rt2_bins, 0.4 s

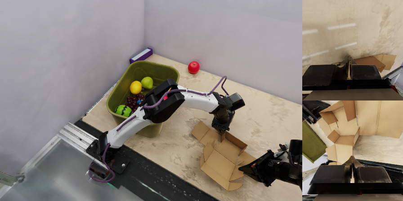R 203 -200 101, 30 41 -86, -36 -79 -50, 1. L 380 -106 17, 33 -38 -87, -15 -93 35, 0. Camera -133 13 741, 55 31 -78, 50 -87 1

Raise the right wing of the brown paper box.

0 128 128 127 128 128 128 254 121 132 125 132 133 127 255
